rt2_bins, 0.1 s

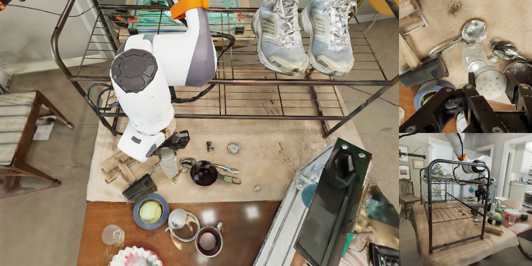R 677 -28 157, -1 1 -100, -25 97 1, 40. Camera 908 65 739, -45 0 -89, 0 100 0

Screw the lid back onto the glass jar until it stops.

0 128 128 126 128 128 128 255
